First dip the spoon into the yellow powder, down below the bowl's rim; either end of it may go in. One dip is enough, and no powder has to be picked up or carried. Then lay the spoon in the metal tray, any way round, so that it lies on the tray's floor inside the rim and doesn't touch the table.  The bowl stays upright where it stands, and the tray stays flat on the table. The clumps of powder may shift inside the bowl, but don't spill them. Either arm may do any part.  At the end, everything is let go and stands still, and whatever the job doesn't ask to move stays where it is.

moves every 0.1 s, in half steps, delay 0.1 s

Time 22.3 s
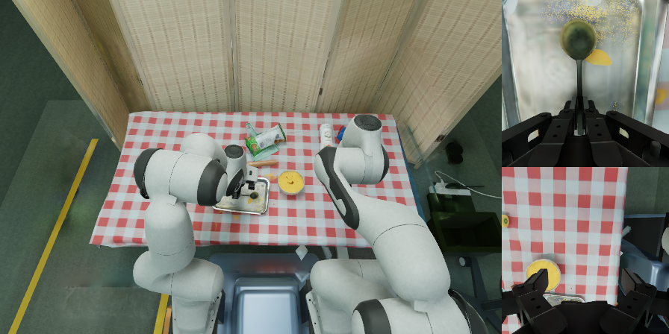C559 R573739375500600500499500400085e571654257 L483810400500600500489500401005e458657337

L497496499500500500540
L497494499500500500540
L499492498500500500540
L499452498500500500540
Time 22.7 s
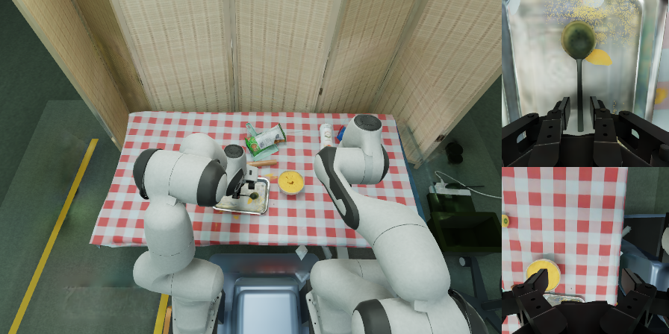C559 R573739375500600500499500400085e571654257 L483810400500600500490500401029e458656336

L499414498500500500540
L498370497498502501540
L497342492498502501535
L496376490498502501526
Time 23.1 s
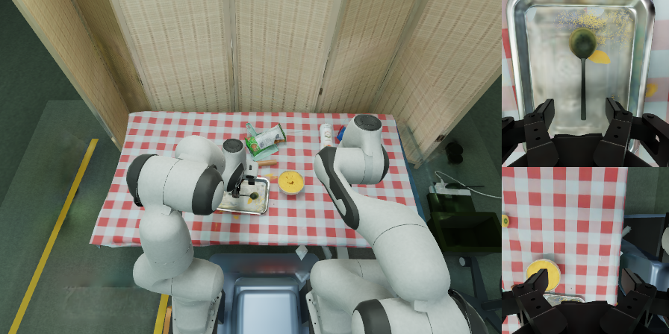C559 R573739375500600500499500400085e571654257 L484799401501600500490501400063e456653329

L494422487498502501518
L495470484497502502509
L495500484
L498510489
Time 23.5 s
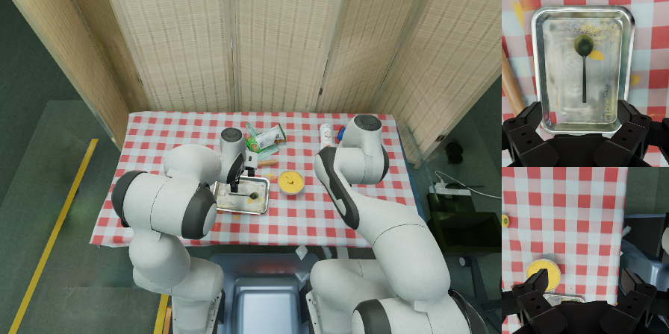C559 R573739375500600500499500400085e571654257 L483785401501600502490502401085e454648316

L500508493
L502506499
L501504502
L502502503
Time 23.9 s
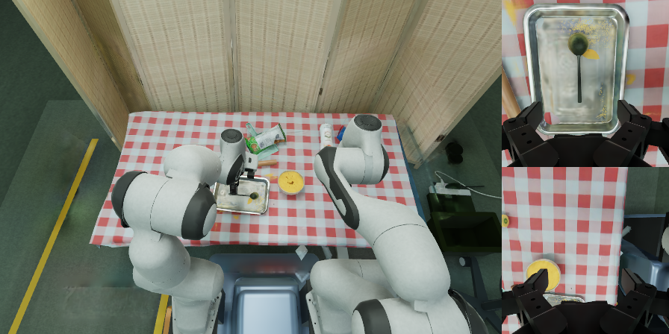C559 R573739375500600500499500400085e571654257 L483786399500600500489500401085e454648316

L502502506
L503500508
L503500508
L503500505
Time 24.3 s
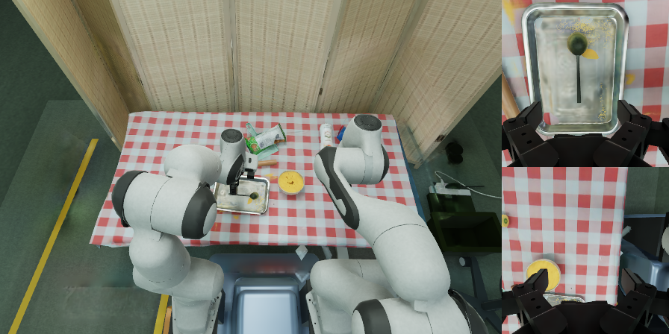C559 R573739375500600500499500400085e571654257 L483786400500600500489500401085e454648316

hold
hold
hold
hold
